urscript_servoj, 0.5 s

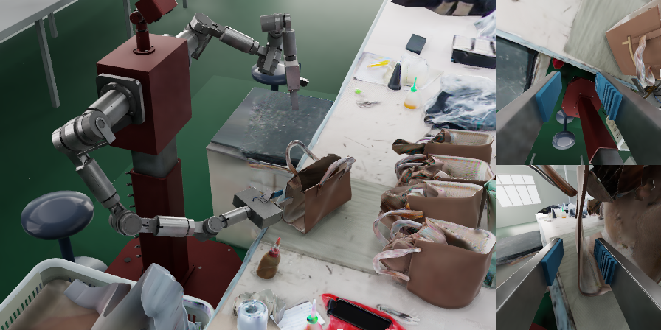R joints 121 -90 31 48 -25 22 -125, 460 30 105, 47 87 -14, 87 -49 -11, 39. L joints -147 -65 131 -116 -64 123 -87, 400 325 293, 15 -8 -98, 35 -93 13, 41. Camera 885 -1471 1295, -29 77 -56, 94 35 0
servoj([2.1135, -1.5644, 0.5353, 0.8438, -0.4348, 0.3886, -2.1735]) # right
rq_move(122) # right
servoj([-2.5690, -1.1325, 2.2857, -2.0252, -1.1203, 2.1461, -1.5180]) # left
rq_move(115) # left

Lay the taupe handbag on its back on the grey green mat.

servoj([2.1354, -1.6229, 0.5415, 0.7659, -0.4193, 0.3985, -2.2025]) # right
rq_move(126) # right
rq_move(114) # left
